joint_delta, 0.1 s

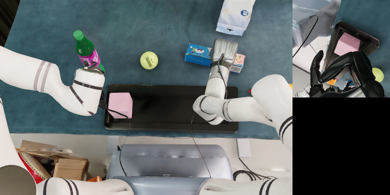R joints 64 -122 14 -46 -12 74 -45, 529 -184 32, 40 30 -87, 90 -29 31, 50, tips -18 89 125, -32 131 143, -31 76 88, -43 83 71, -60 84 59. L joints -69 -75 -35 -120 -47 90 66, 326 202 131, -22 -41 -88, 89 29 -36, 88, tips 30 73 134, 47 150 141, 41 79 87, 54 83 72, 65 80 56. Camera -18 -7 835, 43 9 -90, 2 -100 -9

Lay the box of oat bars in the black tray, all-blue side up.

R500500499500500500500451 L536517495481526489469506t500500500i500500500
